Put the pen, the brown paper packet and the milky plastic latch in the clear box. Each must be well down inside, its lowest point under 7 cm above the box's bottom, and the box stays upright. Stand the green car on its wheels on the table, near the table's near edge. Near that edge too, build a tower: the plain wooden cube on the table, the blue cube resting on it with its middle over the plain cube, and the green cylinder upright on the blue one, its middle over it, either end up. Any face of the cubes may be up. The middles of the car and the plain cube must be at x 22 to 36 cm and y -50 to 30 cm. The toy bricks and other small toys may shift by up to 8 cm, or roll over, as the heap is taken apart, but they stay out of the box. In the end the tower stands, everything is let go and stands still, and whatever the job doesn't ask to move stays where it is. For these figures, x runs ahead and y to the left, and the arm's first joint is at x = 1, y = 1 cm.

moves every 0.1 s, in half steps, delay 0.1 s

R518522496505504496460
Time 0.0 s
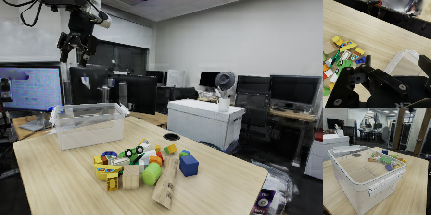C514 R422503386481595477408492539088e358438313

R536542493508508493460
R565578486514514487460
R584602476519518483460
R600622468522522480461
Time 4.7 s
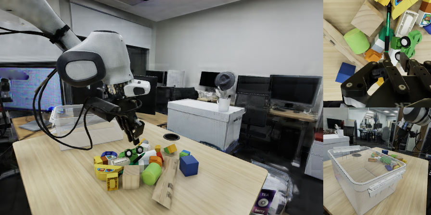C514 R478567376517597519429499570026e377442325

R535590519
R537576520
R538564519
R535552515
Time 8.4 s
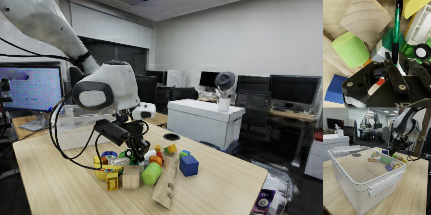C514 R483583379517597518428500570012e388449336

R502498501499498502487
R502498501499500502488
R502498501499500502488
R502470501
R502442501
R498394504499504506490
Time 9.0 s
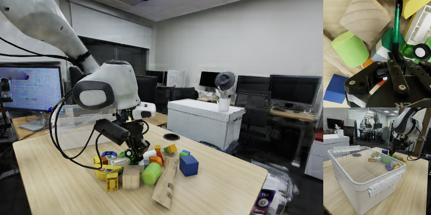C514 R483580379516597517427500569012e385447333

R489356508499508511490
R466336525498512515490
R447330539498514520490
R415360563497514521490
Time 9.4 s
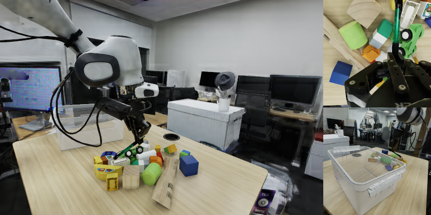C514 R478557383509598516429495571012e377443326

R394390581496516520490
R378436597494516519490
R369468606494514519490
R366492611493514517490
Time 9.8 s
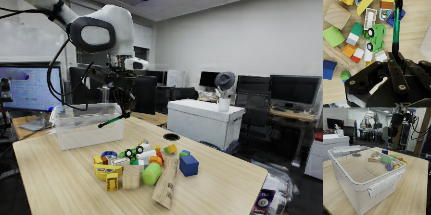C514 R462545396500599516433488574012e370440322

R368504610493514517490
R368506610493514517490
R367506612495514518490
R368508615498514517490
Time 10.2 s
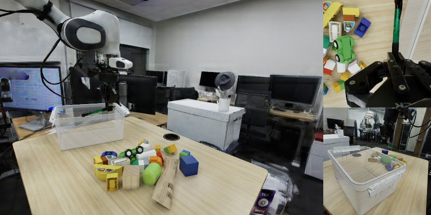C514 R441545412493599512437486576012e367439323

R368510619498516517490
R373532619497514519490
R379556620495514518490
R396594614496514516490
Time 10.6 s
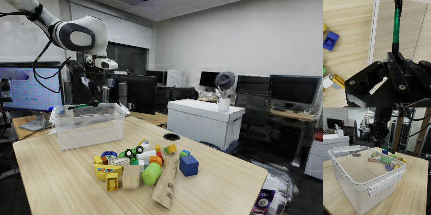C514 R419546427486598512441482579012e365440328

R413626607497514514490
R441654595497512510490
R460668581499510506490
R479662566500510504490
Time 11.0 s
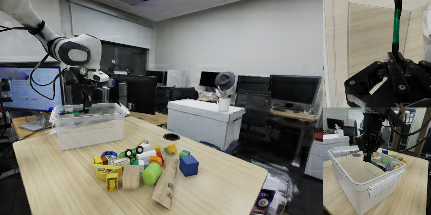C514 R406563439480598510444480580012e368444338

R490648556501510503490
R497620546502508501490
R500596541
R500576537
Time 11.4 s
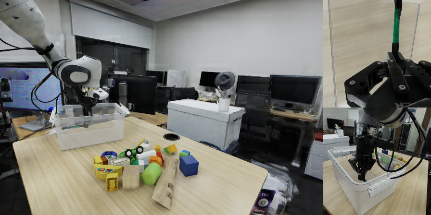C514 R404582443480598510446481582012e372450349

R500564534
R501548528
R503534524
R502524522
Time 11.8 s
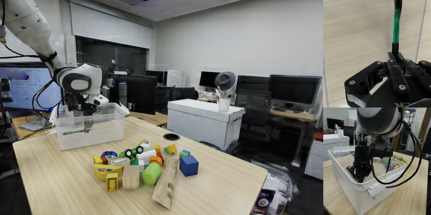C514 R403588444480598510446481582012e374452354

R503518520
R503516520
R501518519
R501518514
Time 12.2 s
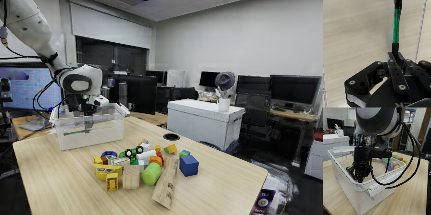C514 R404588446480597511447480582012e374453355

R501516510
R502510505
R501502503
hold
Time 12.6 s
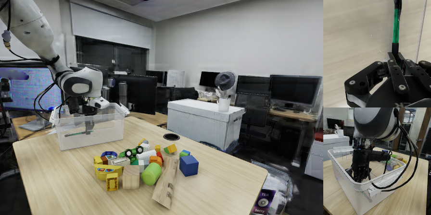C514 R404590447480597512447479582012e375455356

R498496499
R499496497
R499496497
R499496497
R499496497
R499496497
R499496497
R499496497
R499496497
R499496497
R499496497
R499496497
R499496497
R499498497
R499498497
R497500496
